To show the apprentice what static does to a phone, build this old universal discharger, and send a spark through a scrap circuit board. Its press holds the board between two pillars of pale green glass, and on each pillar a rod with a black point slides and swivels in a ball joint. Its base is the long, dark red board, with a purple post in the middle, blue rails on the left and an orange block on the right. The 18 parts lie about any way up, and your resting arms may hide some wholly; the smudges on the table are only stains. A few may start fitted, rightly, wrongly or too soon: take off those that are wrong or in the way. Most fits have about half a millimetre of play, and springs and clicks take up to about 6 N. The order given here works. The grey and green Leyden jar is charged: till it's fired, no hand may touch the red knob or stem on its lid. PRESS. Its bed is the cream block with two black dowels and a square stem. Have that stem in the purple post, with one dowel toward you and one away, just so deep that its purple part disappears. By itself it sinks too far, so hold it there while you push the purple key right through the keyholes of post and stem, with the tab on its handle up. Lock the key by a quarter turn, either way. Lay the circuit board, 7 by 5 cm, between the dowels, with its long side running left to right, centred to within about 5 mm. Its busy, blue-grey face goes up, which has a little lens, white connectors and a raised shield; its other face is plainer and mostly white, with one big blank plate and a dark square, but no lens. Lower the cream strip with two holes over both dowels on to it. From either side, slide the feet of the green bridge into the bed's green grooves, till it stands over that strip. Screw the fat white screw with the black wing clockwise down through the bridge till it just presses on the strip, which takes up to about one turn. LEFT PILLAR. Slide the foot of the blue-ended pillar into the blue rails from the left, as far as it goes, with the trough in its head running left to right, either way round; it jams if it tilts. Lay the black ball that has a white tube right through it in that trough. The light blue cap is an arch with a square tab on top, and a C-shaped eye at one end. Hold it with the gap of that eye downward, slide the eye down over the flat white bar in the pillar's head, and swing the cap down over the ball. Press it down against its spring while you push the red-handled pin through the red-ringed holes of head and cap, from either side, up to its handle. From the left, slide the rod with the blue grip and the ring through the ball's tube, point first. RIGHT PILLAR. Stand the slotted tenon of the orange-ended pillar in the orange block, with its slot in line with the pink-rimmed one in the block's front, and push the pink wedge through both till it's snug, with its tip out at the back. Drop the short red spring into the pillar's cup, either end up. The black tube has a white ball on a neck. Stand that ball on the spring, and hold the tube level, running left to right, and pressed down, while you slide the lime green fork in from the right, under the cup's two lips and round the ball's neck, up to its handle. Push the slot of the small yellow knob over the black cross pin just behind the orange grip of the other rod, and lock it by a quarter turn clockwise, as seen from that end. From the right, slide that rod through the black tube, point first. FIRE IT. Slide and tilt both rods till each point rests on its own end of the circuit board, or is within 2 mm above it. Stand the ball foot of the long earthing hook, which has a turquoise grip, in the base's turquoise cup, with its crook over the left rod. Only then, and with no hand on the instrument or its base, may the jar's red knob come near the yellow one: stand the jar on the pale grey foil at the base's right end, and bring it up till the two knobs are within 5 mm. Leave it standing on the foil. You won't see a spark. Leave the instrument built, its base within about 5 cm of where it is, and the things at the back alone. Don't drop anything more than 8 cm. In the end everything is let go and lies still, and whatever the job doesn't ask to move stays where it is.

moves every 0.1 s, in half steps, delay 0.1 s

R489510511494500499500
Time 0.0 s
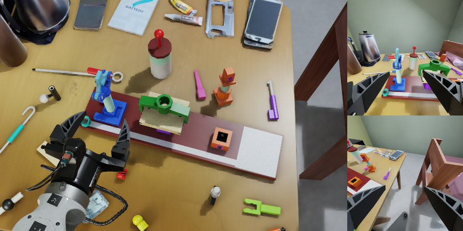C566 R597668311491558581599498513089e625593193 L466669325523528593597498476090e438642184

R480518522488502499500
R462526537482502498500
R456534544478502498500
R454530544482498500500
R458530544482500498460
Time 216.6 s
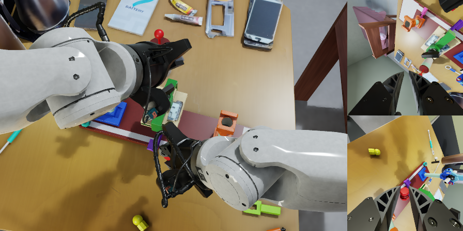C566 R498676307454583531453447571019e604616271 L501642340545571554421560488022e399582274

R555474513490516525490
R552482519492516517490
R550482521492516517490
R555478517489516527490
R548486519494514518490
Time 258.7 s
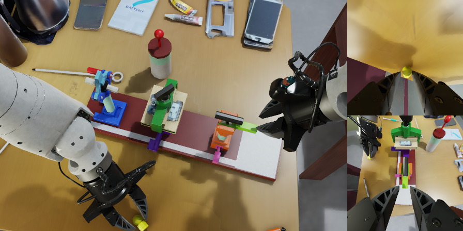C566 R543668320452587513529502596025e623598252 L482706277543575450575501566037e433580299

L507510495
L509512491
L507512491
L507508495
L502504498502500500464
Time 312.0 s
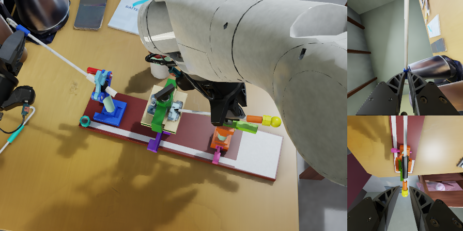C566 R535661324547587488523501597022e535557279 L423658368531493595477596514013e388607250

L509504495
L509506495
L507504495
L506504497
L504504498
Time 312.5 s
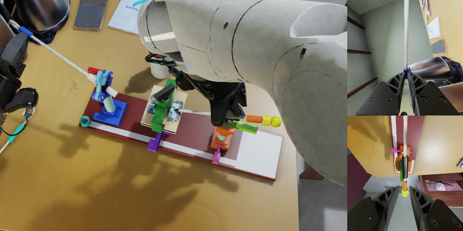C566 R535661324547587488523501597022e535557279 L425658367531493595477596515013e388607250

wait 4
L507506493498498496490
L513508487498496496490
L524512478500492496490
L531512473501490494490
L539518468499492492490
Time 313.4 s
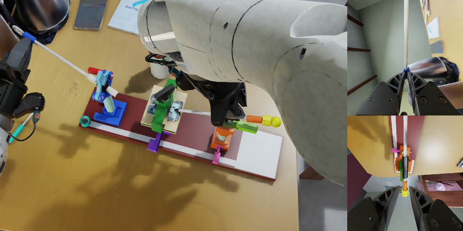C566 R535661324547587488523501597022e535557279 L427660364526493596478597513013e389608249

L539516470501490492490
L537516469501490492490
L539518468499490490490
L537516469499490492490
L537516471501492492490
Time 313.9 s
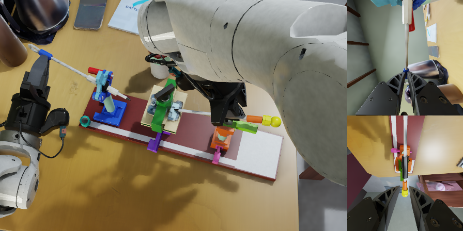C566 R535661324547587488523501597022e535557279 L435664357515492598483598511013e390612250

L526510480501496494490
L522508484498496496490
L515506487500494496490
L517508488500496496490
L513506489500496496490
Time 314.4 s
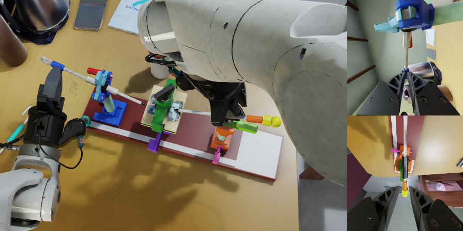C566 R535661324547587488523501597022e535557279 L441666352510491599486598510012e392616250

L511504491
L511504491500496498490
L509504491
L511506491500496496490
L507504495
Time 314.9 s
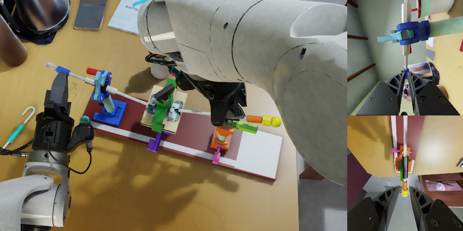C566 R535661324547587488523501597022e535557279 L443667350506490599487599510013e393619250

L504504498
hold
hold
L496494496503494506490
L493488491507488513490
L497494494505492509490
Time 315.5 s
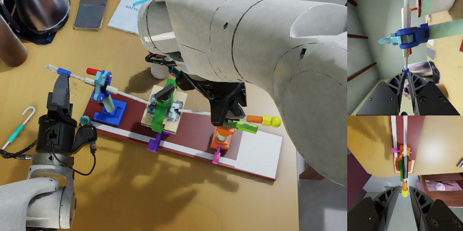C566 R535661324547587488523501597022e535557279 L444667348503489599484598512013e393621250

hold
hold
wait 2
L498498502500500500514
L498498502500500500510
L498498500500500500508
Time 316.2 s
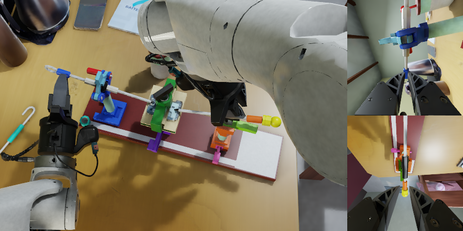C566 R535661324547587488523501597022e535557279 L443667348501487599482598513018e394622250

L500498500
L500500500
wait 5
L500500500500500500479
L500500500500500500479
L500500500500500500489
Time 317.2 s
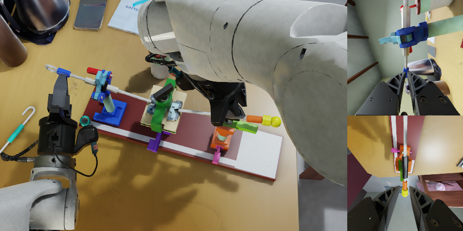C566 R535661324547587488523501597022e535557279 L443667348501487599482597513012e394622250

L500500500500500500489
L500500500500500500489
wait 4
L496496502500500504490
L490492501501500506490
L492492499
L496494500
hold
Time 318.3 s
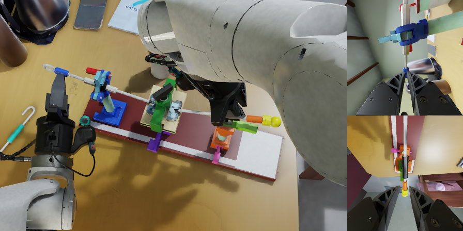C566 R535661324547587488523501597022e535557279 L442666348502487599480597513012e393621250

hold
hold
L500498500502500500514
L500498500502500500510
L500498500500500500508
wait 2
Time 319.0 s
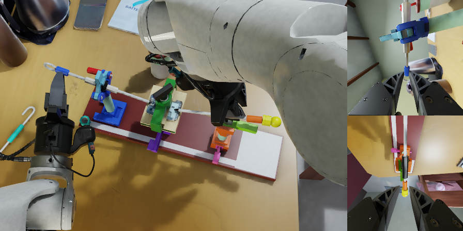C566 R535661324547587488523501597022e535557279 L442666348502487599479597513022e393621250

hold
L499502488
L500504476
L490516459
L481524450
L463540462492498497500
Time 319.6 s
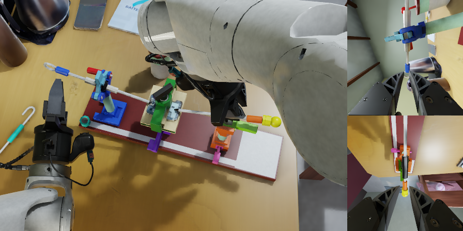C566 R535661324547587488523501597022e535557279 L441666342502486599479597514022e392620248

L450550479487494493500
L453540491481486488500
L466528495473484483500
L480518496472484479500
L480514496472482481500
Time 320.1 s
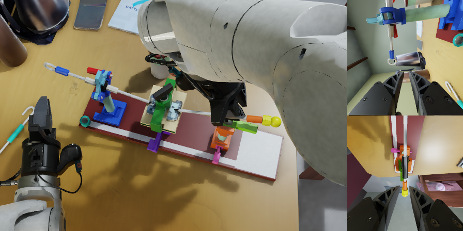C566 R535661324547587488523501597022e535557279 L432676338492503600490599496022e391617245

L480516496472482481508
L480514496472482479508
L480512498472482479505
L482510500474482479500
L480510500474482481500
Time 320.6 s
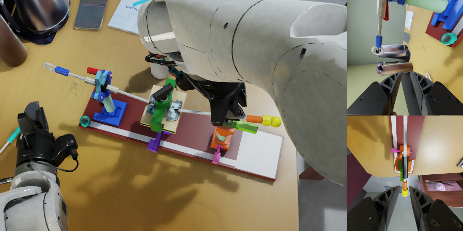C566 R535661324547587488523501597022e535557279 L426681337478532592511595470029e388610245

L482510500472484481500
L482510502474484479500
L480508502476482480500
L480510502474482481500
L482508502474482481500
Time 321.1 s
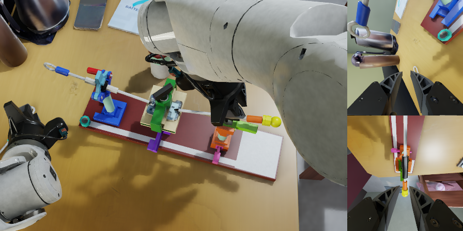C566 R535661324547587488523501597022e535557279 L421687336473559576533580450029e387604245

L480506504474482479500
L478508504474482481500
L473508505474480481500
L478510504474480479500
L479510506476480482500
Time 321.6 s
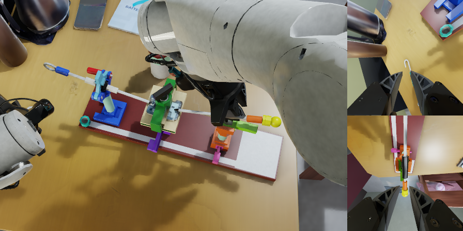C566 R535661324547587488523501597022e535557279 L417691334475582552555556438029e387601247

L482510504474482481500
L483512504474482479500
L477506508474480481500
L479500514476480482500
L480498518478482482500
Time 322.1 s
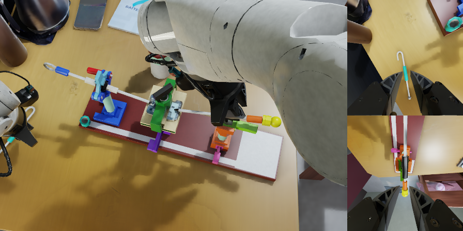C566 R535661324547587488523501597022e535557279 L412697331484595525573528438029e388599252

L484490523487486487500
L489494515489490491500
L492504503485490489500
L487504507485490489500
L491504505489492493500
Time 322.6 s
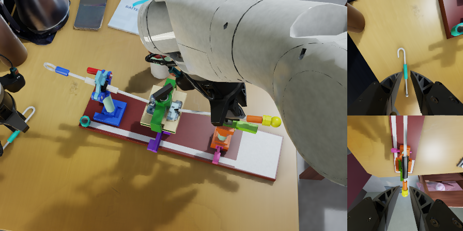C566 R535661324547587488523501597022e535557279 L409697333495599509582509444029e390596260

L492508501489492493500
L494506499487492491500
L492504503492494495500
L496502504
hold
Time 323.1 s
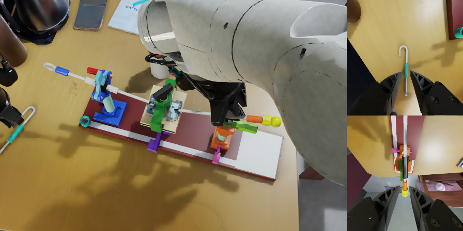C566 R535661324547587488523501597022e535557279 L407699333500600500586500448029e393596265

hold
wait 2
L502516498
L502530498
L503536494
L502530496
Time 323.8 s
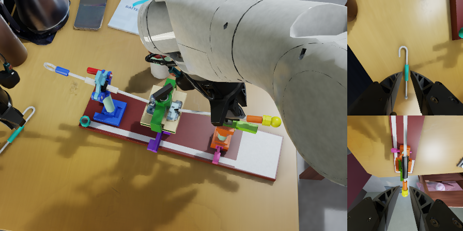C566 R535661324547587488523501597022e535557279 L407702333500600500586500448029e393596266

L502522498
L500512498
L500512498e505490511
L500514500e507490513
L498512504
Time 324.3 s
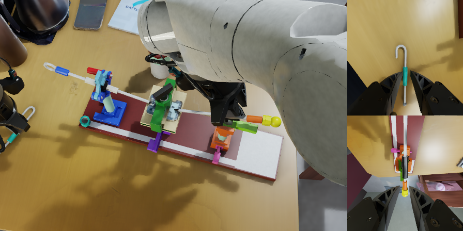C566 R535661324547587488523501597022e535557279 L408707332501600499586499448029e394597268

L500512504
L500512498
L498510496500502500471
L498504498500502500471
L498502496498500500484
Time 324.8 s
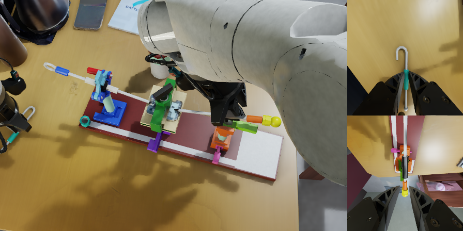C566 R535661324547587488523501597022e535557279 L408709333501600500585499448014e395597269

L498502496498500500491
L498502496500500502491
L498502498500500502491
hold
hold
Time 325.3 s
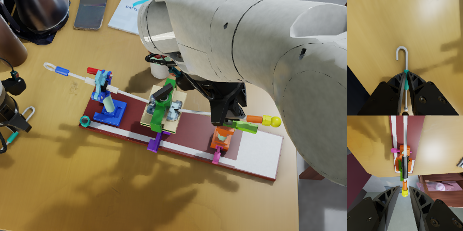C566 R535661324547587488523501597022e536557279 L407709333500600500585500448011e395597269

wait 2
R498500498499494506500 L500490498
R497500494499490512500 L500476498
R495502487498482520500 L510456501501498488491
R493504485497476526500 L520442502504498478491
R494502481498476524500 L534444497506496476491
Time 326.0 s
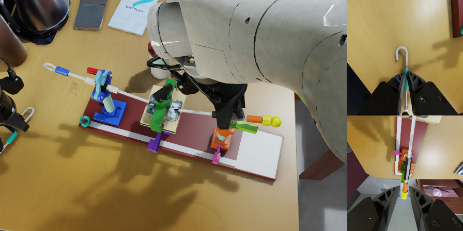C566 R534662323539592492513503599022e541553278 L409704331506600498585494448011e394596267

R494500483500478520500 L551450493506496475491
R495500487500482516500 L553456493506498475491
R497500490500484516500 L553460493506498478491
R495502489500482516500 L561462488504498480491
R495502487500480516500 L566462486504498480491
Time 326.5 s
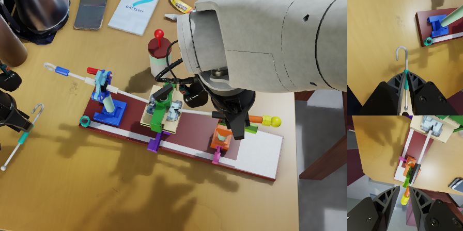C566 R533663320524597498494504600022e552547276 L422694328526597501584478450011e390593258

R497500492501488510500 L539476494505498488491
R499500492501488510500 L539478494505498490491
R495502491503482512500 L557472489503498486491
R495500487503482514500 L570468485504500484491
R497500492501488510500e531496495 L541478492503500490491
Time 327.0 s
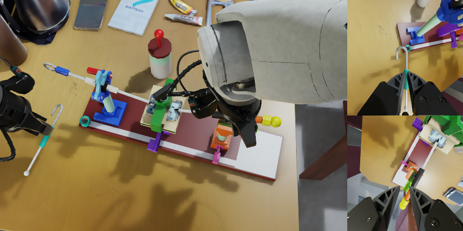C566 R532663318513599502479501598022e559544274 L435688324538593504582469451011e388593254

R497500494503488510500e533498495 L541478492503500490491
R493502491505482513500 L555474489503498488491
R495502485505480515500 L570470485504498484491
R499500492503488508500 L543480492503500490491
R501500492503490508507 L541484490503500492491
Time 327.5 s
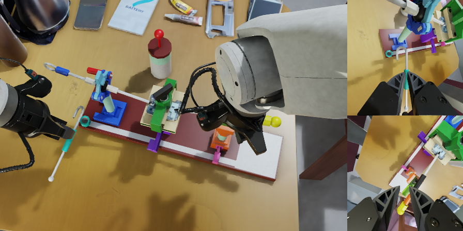C566 R531663316502600506465495594022e567542272 L448683320547588505578461452011e387593251

R497502492505484511507 L555478487505498488491
R499502488505480513505 L570474481504498484491
R499502492503488508500 L541482490503498492491
R501502492503490508500 L543484490503500492491
R497502492507482511500 L557478487503498488491
